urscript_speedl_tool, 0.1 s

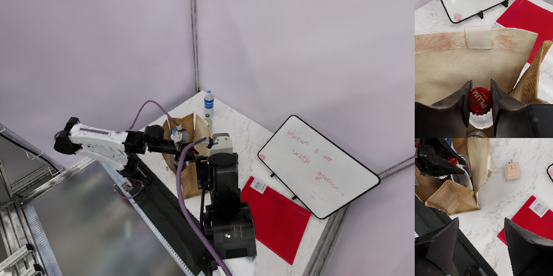R 23 487 235, -8 55 83, 100 0 10, 59. L -49 629 379, 97 24 0, 0 -1 -100, 24. Camera 858, 0 80 60, 100 0 0

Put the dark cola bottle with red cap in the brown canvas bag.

speedl(in_tool([0.000, 0.000, 0.000, 0.00, 0.00, 0.00]), a=5) # right
rq_move(75) # right
speedl(in_tool([0.000, 0.000, 0.000, 0.00, 0.00, 0.00]), a=5) # left
rq_move(255) # left
